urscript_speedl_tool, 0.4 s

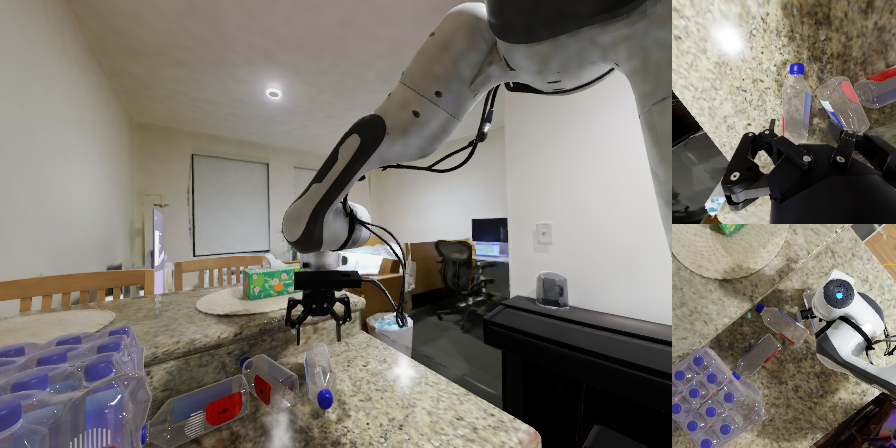R -46 264 554, 0 100 0, -98 -1 -18, 88. Camera 363, 0 -2 100, 100 2 0

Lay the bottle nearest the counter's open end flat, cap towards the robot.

speedl(in_tool([0.000, -0.001, 0.096, 0.00, 0.00, -0.01]), a=5)
rq_move(5)
